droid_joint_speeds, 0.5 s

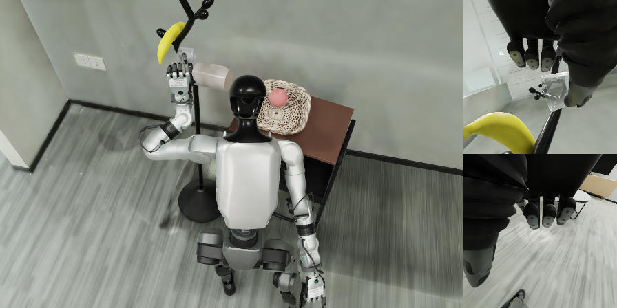R joints 5 -12 -12 88 63 4 0, -360 -225 568, 18 -5 -98, 98 3 18, 91, tips -27 -51 133, -35 -166 122, -3 -86 83, 11 -91 81, 23 -97 75. L joints -54 67 0 -44 37 54 59, 249 176 1142, 79 -37 48, -43 22 87, 45, tips 1 72 137, 2 132 138, 9 90 84, 21 92 80, 32 98 73. Camera -760 99 2098, 55 -4 -83, -7 -100 0

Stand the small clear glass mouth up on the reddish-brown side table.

[0.00, 0.00, 0.00, 0.00, 0.00, 0.00, 0.00, 0.00, 0.000, 0.000, 0.000, 0.000, 0.000, 0.000, 0.000, 0.000, 0.000, 0.000, 0.000, 0.000, 0.000, 0.000, 0.000, 0.22, -0.15, -0.09, -0.03, 0.15, 0.15, 0.12, 1.00, 0.000, 0.000, 0.000, 0.000, 0.000, 0.000, 0.000, 0.000, 0.000, 0.000, 0.000, 0.000, 0.000, 0.000, 0.000]
